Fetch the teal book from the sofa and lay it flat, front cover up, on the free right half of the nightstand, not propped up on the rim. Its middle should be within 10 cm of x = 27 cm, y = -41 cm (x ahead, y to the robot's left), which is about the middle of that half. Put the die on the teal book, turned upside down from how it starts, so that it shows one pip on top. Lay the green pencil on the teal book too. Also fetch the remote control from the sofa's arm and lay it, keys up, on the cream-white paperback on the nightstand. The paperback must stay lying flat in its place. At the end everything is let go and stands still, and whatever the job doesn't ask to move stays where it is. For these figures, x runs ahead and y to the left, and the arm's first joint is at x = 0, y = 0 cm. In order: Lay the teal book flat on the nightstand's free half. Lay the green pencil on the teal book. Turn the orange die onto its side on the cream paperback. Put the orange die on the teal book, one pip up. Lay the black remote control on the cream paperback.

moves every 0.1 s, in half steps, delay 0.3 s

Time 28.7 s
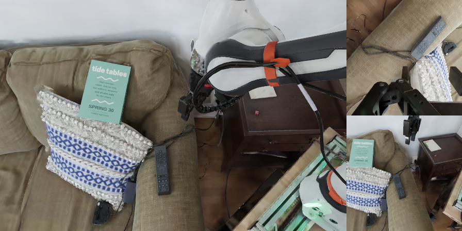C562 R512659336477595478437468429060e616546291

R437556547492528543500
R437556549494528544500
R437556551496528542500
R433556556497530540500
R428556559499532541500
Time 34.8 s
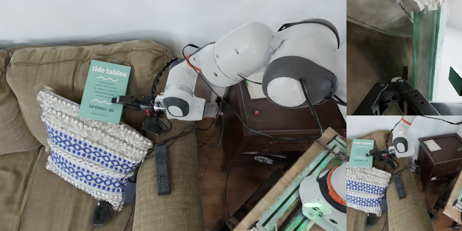C562 R444703371405523521472407475060e566593330

hold
hold
hold
R501492496500500502460
R501484494500500502460
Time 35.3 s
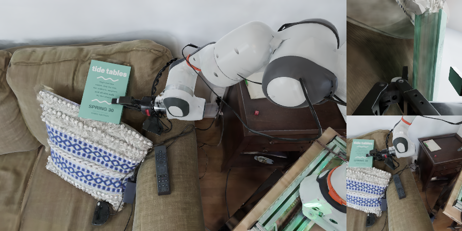C562 R444704371405523520472407474060e566593331

R501464488500500502460
R500446484500500502460
R498414475500500502462
R498388465500500502464e537420476
R506376458500496500466e546408470
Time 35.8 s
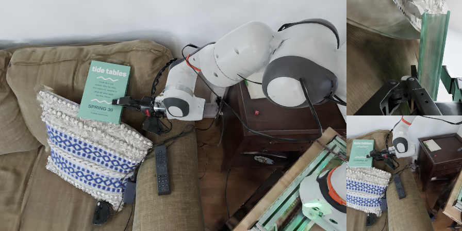C562 R444703370405523520472407475036e567591330

R517374455500494500470
R545392459500480498473
R567402469500468500473
R586420484498458500473
R598432495496456499490
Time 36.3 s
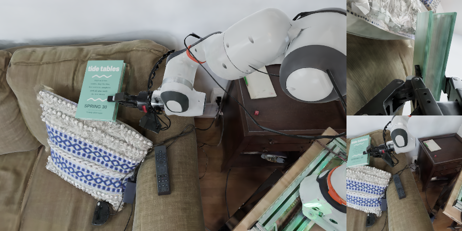C562 R443688364404524515472408473028e572583328

R598438493496452501490
R596442484493450502490
R592442477493448502490
R592444477491446502490
R591444479491446502490
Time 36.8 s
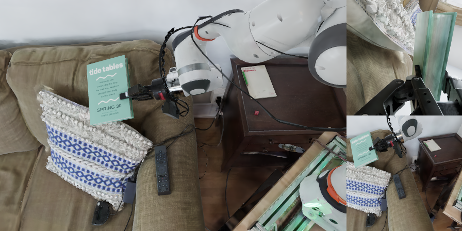C562 R459683364405530487476409465028e581574330

R591444483491446502490
R592446487492448500490
R589446490492448500490
R585446496494448501490
R584450500494446501490
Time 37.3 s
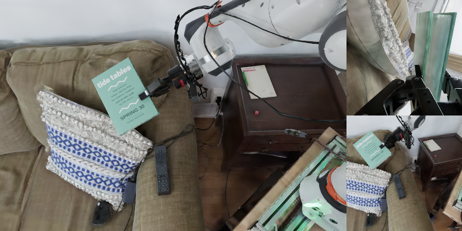C562 R477681362417532454487409461028e588573334

R583456503494446501490
R583464505492446500490
R583470507492446500490
R582474509492448498490
R584476512492448498490
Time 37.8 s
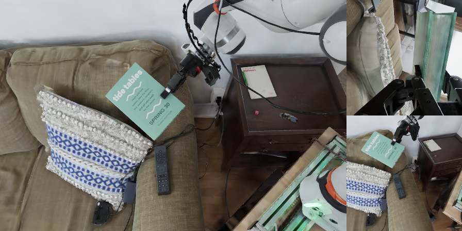C562 R496678361439535429497410457028e592574339

R583476514494448499490
R583476514494448501490
R585478514496448501490
R585480516495448503490
R587482517495450503490
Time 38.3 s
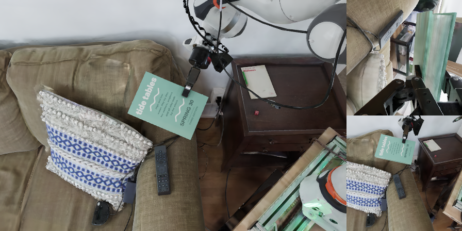C562 R514678363467538413506409458028e591581344

R586482518495450503490
R586482520493450502490
R585482522493448502490
R584482526496448501490
R581482530496448501490
